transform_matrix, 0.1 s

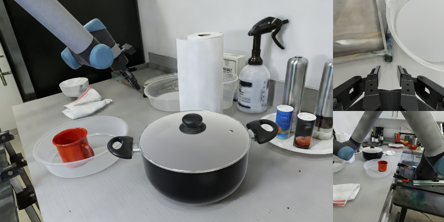R 701 179 64, 42 -9 -90, -20 -98 0, 31. Camera 259 -679 392, 51 74 -44, 79 -60 -9
matrix: 0.883 -0.203 0.423 0.701 -0.181 -0.979 -0.091 0.179 0.433 0.004 -0.901 0.064; gripper: 0.031

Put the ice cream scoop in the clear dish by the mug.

matrix: 0.881 -0.203 0.427 0.706 -0.182 -0.979 -0.089 0.179 0.436 0.001 -0.900 0.058
